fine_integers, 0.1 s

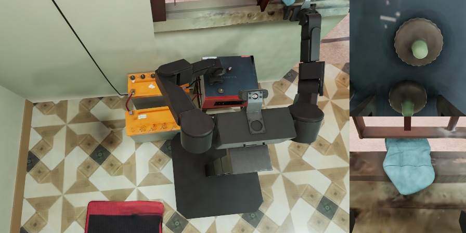R 647 -401 938, 89 0 -47, 0 -100 1, 99. L 416 15 637, 0 0 -100, -99 -12 0, 56. Camera -165 293 1837, 29 -2 -96, -8 -100 0
64687,-40120,93758,26859,124,16222,9894,41646,1452,63671,-23456,20871,-37,5645

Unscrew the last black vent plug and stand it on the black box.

64699,-40103,93748,26863,126,16215,9966,41420,1637,64780,-23539,20866,42,5798
